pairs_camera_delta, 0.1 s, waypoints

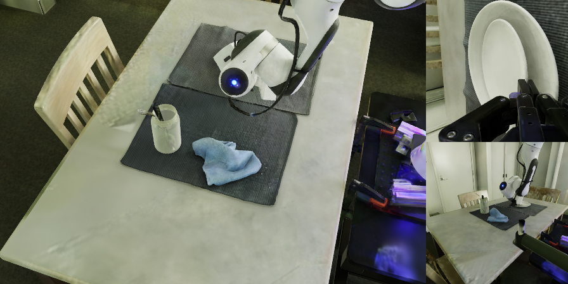R 109 -225 1369, 18 -24 95, -13 96 26, 5. Camera 977, 0 -62 -78

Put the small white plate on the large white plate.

position x=-3 y=+3 z=+6 rotation rx=-0.5 ry=-0.6 rz=-0.4 grip=-5
